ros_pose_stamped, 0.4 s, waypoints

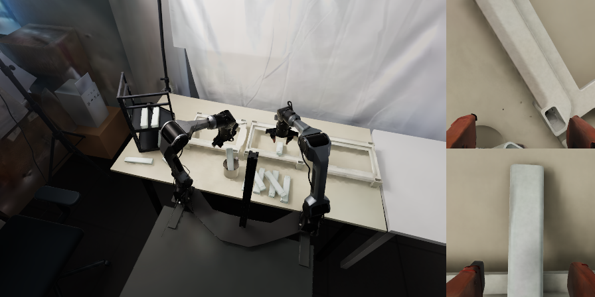R 381 -120 115, 16 -8 -98, 1 -100 8, 58. L 256 165 164, 29 13 -95, 83 -53 18, 60. Camera -542 -38 1048, 64 17 -75, 25 -97 0
right_pose: {position: {x: 0.3808, y: -0.1200, z: 0.1151}, orientation: {x: 0.996, y: 0.008, z: 0.082, w: 0.039}}
right_gripper: {position: 0.0582}
left_pose: {position: {x: 0.2564, y: 0.1651, z: 0.1643}, orientation: {x: 0.859, y: 0.485, z: 0.161, w: 0.014}}
left_gripper: {position: 0.0599}

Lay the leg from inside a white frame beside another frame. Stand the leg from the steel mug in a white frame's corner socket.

right_pose: {position: {x: 0.3806, y: -0.1199, z: 0.1151}, orientation: {x: 0.996, y: 0.008, z: 0.082, w: 0.039}}
right_gripper: {position: 0.0591}
left_pose: {position: {x: 0.2013, y: 0.1238, z: 0.1700}, orientation: {x: 0.954, y: 0.228, z: 0.194, w: 0.013}}
left_gripper: {position: 0.0527}
